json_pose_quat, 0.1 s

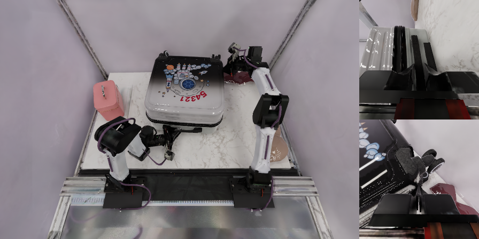R 618 -216 175, 57 73 -38, 79 -62 0, 0. L 264 41 69, 22 -96 -18, -15 15 -98, 26. Camera -113 13 856, 50 3 -87, 1 -100 -3
{"right": {"position": [0.618, -0.216, 0.175], "rotation": [0.245, -0.747, -0.364, -0.500], "gripper": 0.000}, "left": {"position": [0.264, 0.041, 0.069], "rotation": [0.036, -0.129, 0.757, -0.639], "gripper": 0.026}}

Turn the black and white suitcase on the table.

{"right": {"position": [0.609, -0.186, 0.172], "rotation": [0.290, -0.726, -0.389, -0.487]}, "left": {"position": [0.262, 0.022, 0.070], "rotation": [0.060, -0.062, 0.764, -0.640], "gripper": 0.000}}
